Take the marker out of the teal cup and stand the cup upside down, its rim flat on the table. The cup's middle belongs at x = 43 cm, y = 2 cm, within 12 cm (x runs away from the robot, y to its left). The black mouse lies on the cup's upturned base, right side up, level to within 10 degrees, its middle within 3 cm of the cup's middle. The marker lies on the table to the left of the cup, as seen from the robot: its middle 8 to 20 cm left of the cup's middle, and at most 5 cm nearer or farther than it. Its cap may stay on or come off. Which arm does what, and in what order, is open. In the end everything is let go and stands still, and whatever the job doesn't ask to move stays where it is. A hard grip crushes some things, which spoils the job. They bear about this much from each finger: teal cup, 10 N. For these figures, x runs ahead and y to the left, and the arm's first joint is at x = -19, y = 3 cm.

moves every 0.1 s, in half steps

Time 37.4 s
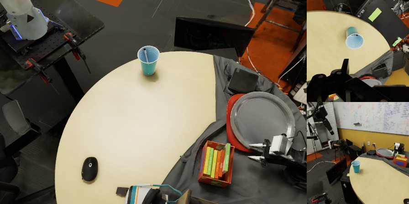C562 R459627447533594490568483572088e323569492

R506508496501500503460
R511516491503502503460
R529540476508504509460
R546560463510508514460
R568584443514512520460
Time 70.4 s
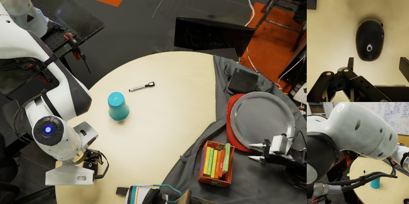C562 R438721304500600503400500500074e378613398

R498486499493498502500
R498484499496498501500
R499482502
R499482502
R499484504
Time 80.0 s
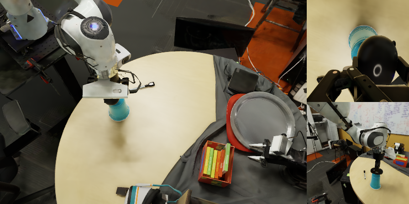C562 R460701363498600500400498499062e378579426

R512508502
R513498492
R515490486
R516488484
R516488484
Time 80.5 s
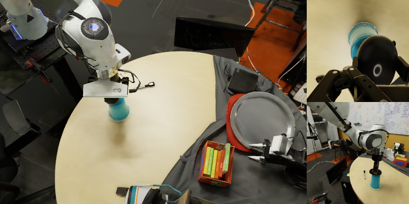C562 R460703364499600500400499500062e378579426

R513488486
R512490489
R511492493
R507498498
hold
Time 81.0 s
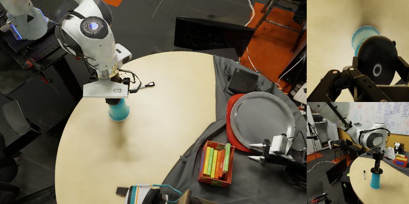C562 R462701362501600499400501501062e378579426

R499504502
R497504501
R497504501
R497504501
hold
hold
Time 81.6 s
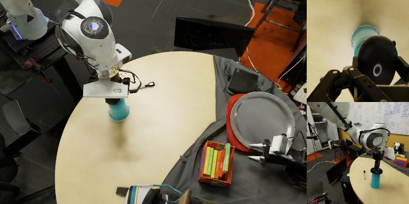C562 R462701363500600500400500501062e378579426

hold
hold
hold
hold
hold
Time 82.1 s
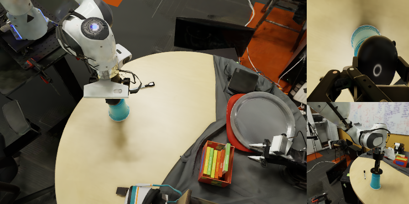C562 R462702363500600500400500500062e378579426

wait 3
R500512500
R501522498
R503530497
R504528495
R504526493
R505522491
